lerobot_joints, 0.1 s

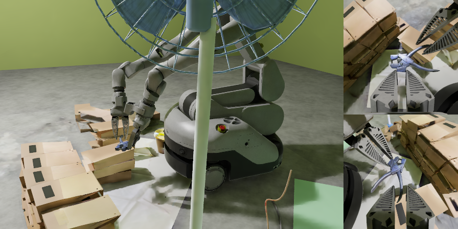R joints -5 -20 -53 -52 -2 -21 59, 595 -45 280, 12 49 -86, 97 -23 0, 39. L joints -26 35 110 -85 -99 37 22, 568 82 284, 33 -17 -93, -61 -79 -7, 30. Camera 862 1410 936, -33 -88 -34, -93 36 0
{"right_j1.pos": -5.0, "right_j2.pos": -20.4, "right_j3.pos": -53.0, "right_j4.pos": -52.2, "right_j5.pos": -2.3, "right_j6.pos": -21.5, "right_j7.pos": 58.7, "right_grip.pos": 33, "left_j1.pos": -25.8, "left_j2.pos": 35.1, "left_j3.pos": 110.3, "left_j4.pos": -84.6, "left_j5.pos": -98.7, "left_j6.pos": 37.3, "left_j7.pos": 21.9, "left_grip.pos": 25}

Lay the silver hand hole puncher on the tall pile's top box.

{"right_j1.pos": -4.5, "right_j2.pos": -19.6, "right_j3.pos": -53.3, "right_j4.pos": -50.6, "right_j5.pos": -2.5, "right_j6.pos": -20.5, "right_j7.pos": 58.5, "right_grip.pos": 31, "left_j1.pos": -25.8, "left_j2.pos": 35.1, "left_j3.pos": 110.3, "left_j4.pos": -84.6, "left_j5.pos": -98.7, "left_j6.pos": 37.3, "left_j7.pos": 21.9, "left_grip.pos": 13}
